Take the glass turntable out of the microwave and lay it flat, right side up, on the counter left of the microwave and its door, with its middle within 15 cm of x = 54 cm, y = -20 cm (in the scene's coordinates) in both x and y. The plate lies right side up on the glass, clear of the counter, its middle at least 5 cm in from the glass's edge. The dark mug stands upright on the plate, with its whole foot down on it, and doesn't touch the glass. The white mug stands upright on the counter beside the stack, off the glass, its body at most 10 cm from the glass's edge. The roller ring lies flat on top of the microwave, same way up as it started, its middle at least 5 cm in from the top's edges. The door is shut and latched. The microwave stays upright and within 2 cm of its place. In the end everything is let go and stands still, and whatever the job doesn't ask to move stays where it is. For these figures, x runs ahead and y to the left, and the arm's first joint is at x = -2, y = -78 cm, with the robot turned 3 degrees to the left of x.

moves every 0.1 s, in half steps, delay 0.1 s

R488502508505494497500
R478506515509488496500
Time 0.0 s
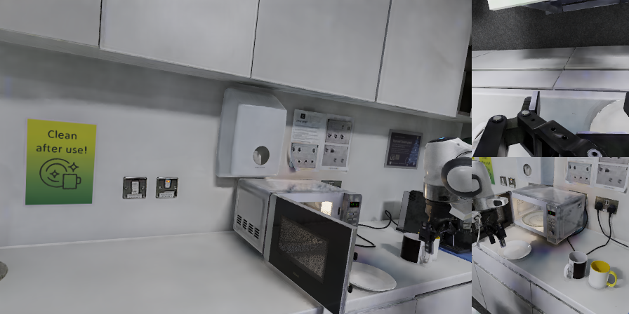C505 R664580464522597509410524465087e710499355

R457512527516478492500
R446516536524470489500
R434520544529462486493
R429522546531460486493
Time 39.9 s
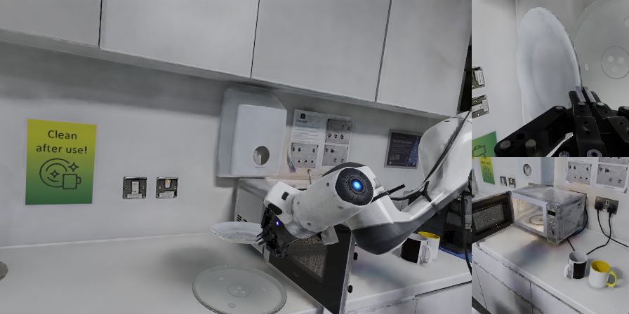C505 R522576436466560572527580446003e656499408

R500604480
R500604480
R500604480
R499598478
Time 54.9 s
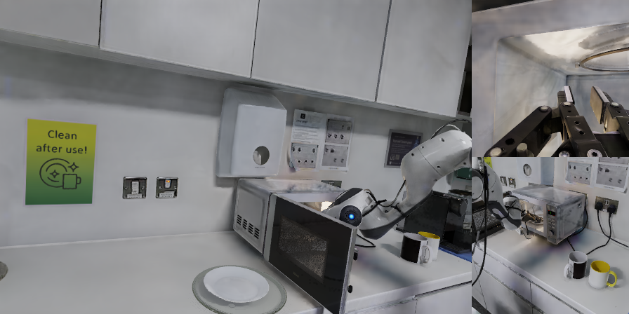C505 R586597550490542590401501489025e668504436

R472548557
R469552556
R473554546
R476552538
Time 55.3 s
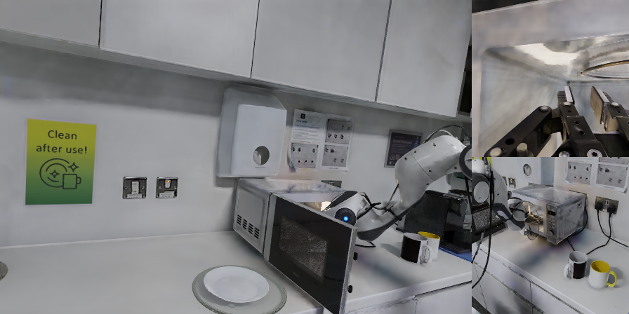C505 R585602556491542590401501489025e666508441

R480544529
R482538524
R486526518
R487516515
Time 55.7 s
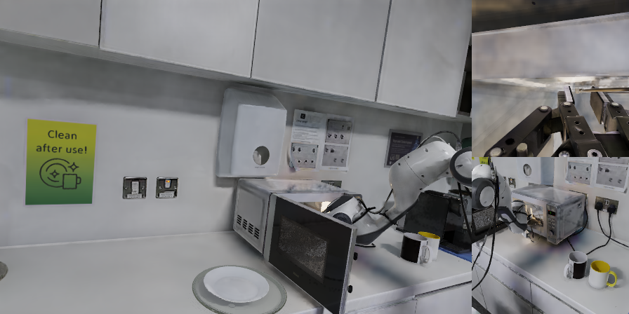C505 R583607558490543590401502488025e665512444

R490512511
R492512511
R492512511500500504474
R492512511500500504474
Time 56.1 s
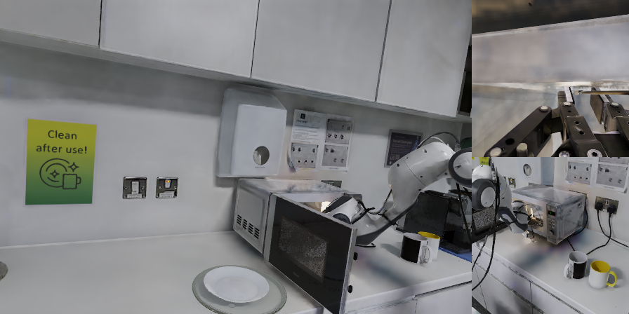C505 R583608559490543590401502488025e664513445

R493512508500500504476
R494512507500500504485
R499512503499500503492
R500512500498500501492
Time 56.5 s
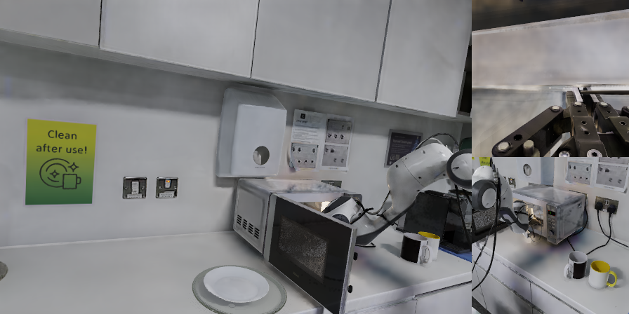C505 R582608560489542590401501488008e664514446

R501512497498500501492
R503512496
R503512496
R503512496
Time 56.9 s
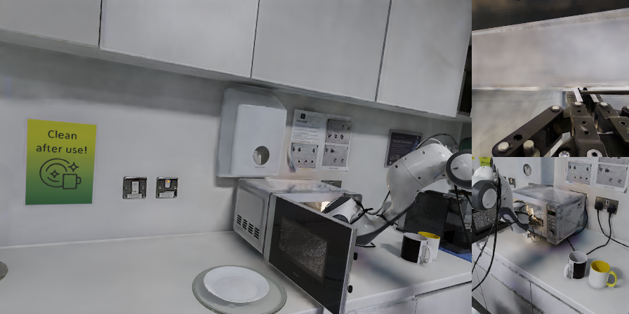C505 R582608561489541590401500488008e664514446

R502512495
R503494492
R503478488
R504458485
R506436480
R506436480
R507442481
R509454481
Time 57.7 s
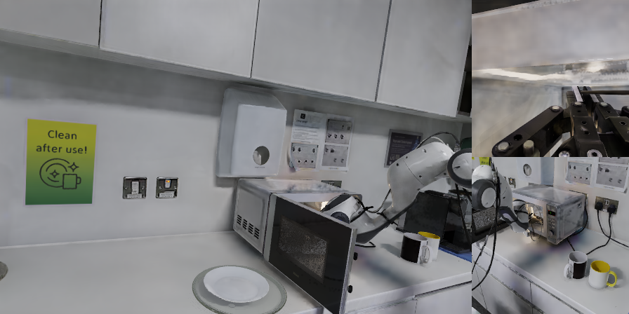C505 R581605561489541590401499488008e664513445

R512468479
R512472479496500495492
R513472481496500495492
R512470483
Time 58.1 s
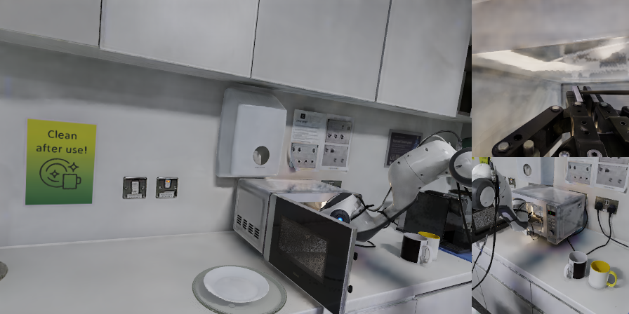C505 R581603560489542590401499488008e665512444

R510476489
R508486494
R505498497
R503506501
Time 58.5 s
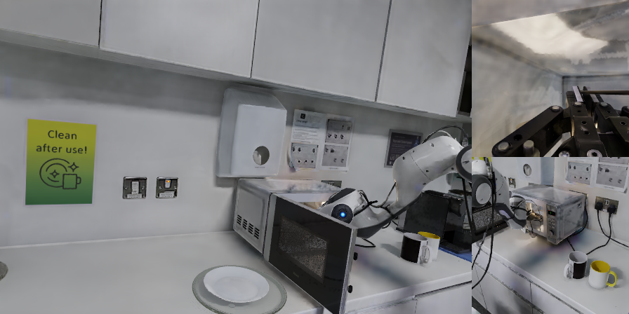C505 R582599558489542590401500488008e666509442

R499508503
R495506504
R494502505
R494502505
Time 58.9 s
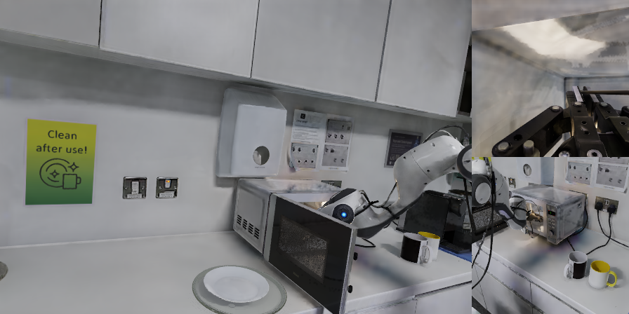C505 R583599557490543590401500488008e667509441

R494502505
R494502507
R494502507
R494502507
R505498487
R517492466
R529486440
R545478417
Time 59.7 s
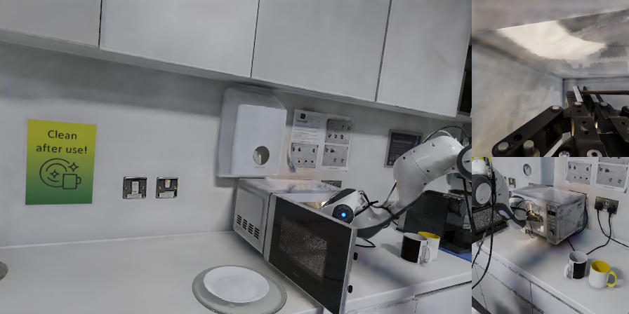C505 R583600557489543590401500488008e667508441

R557468400
R567462392
R572458389
R575458390505504502492
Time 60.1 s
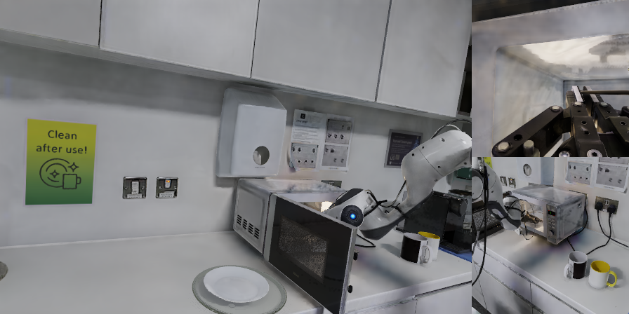C505 R585599548488544589401500487008e669504435

R575460392505504502492
R575460392505504502492
R575460392505504502492
R575460392505506502492
